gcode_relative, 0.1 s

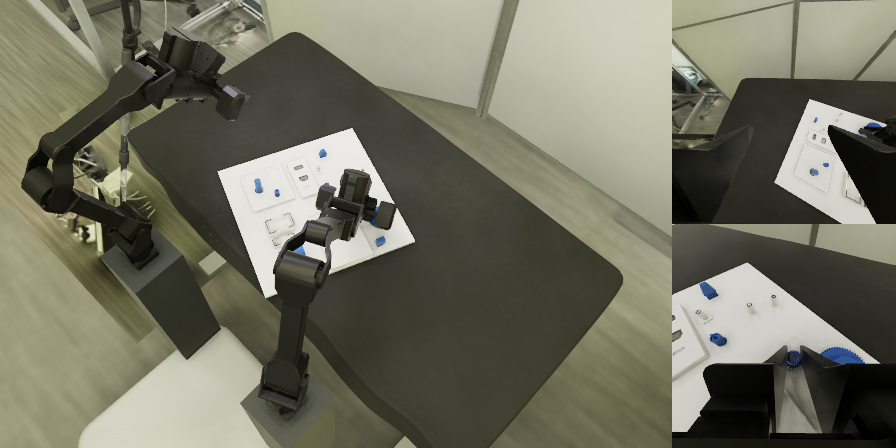R 460 -45 31, 66 30 -69, 41 -91 0, 12. L 352 255 293, 78 1 -62, 0 -100 -1, 86. Camera -127 -505 1178, 37 35 -86, 68 -73 0

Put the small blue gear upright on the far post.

T1 G91 G1 X0.1 Y0.4 Z0.7 A0.0 B0.0 C0.0 S0.0
